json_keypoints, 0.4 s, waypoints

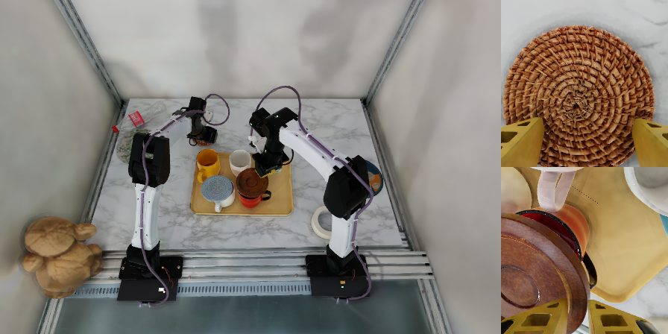R 269 -72 153, -10 15 -98, 48 -86 -17, 14. L 529 170 18, 40 -9 -91, -25 -97 -1, 59. Camera -189 -13 951, 52 -1 -85, -1 -100 0
{"right": {"points": [280.6, -89.2, 270.8, 260.7, -57.4, 155.6, 276.9, -86.2, 149.7]}, "left": {"points": [480.9, 181.2, 126.9, 519.4, 131.5, 17.3, 538.9, 208.3, 18.0]}}

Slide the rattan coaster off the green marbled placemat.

{"right": {"points": [287.9, -82.6, 260.4, 272.2, -56.0, 144.0, 281.3, -73.5, 140.5]}, "left": {"points": [486.0, 113.5, 113.9, 526.9, 55.9, 9.2, 555.7, 129.7, 9.8]}}
